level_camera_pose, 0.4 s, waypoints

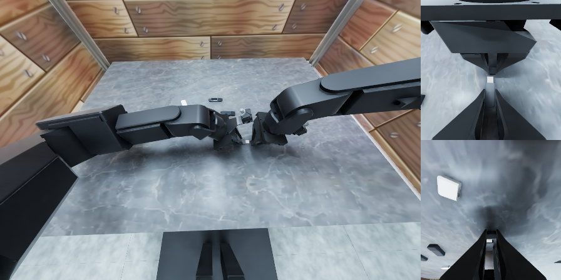R 152 354 193, -19 98 0, 2 0 -100, 17. L 95 351 197, 75 66 2, 2 2 -100, 17. Base. Camera 367, -1 87 49, 100 1 0
R538588298481598500502500400017 L524588299575566502502502400017 B500500500

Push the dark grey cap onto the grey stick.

R538588299481598500501500400000 L524588299575566502502502400000
